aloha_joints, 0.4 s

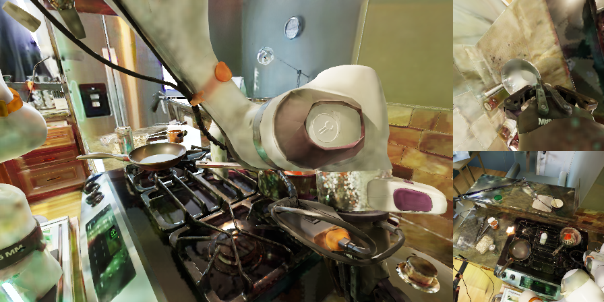R joints -52 24 11 -113 -39 137 11, 430 -468 47, -16 -34 -93, 39 84 -38, 4. Camera 179 -528 378, 51 78 -36, 83 -55 -1
[-0.915, 0.418, 0.197, -1.968, -0.678, 2.384, 0.190, 0.05]

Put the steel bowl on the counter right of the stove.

[-0.897, 0.439, 0.182, -1.961, -0.719, 2.397, 0.217, 0.38]
